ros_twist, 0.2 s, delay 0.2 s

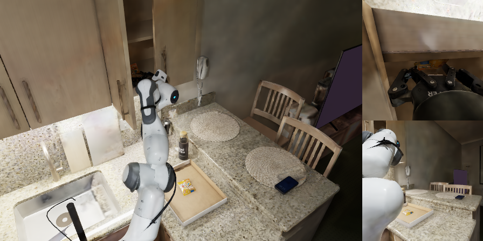R 450 759 697, -11 99 -1, -99 -11 -1, 79. Camera -152 -501 1354, 48 66 -58, 80 -59 0

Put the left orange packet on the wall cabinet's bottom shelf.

twist: {linear: {x: -0.002, y: -0.001, z: 0.002}, angular: {x: 0.00, y: 0.00, z: 0.00}}
gripper: {position: 0.040}
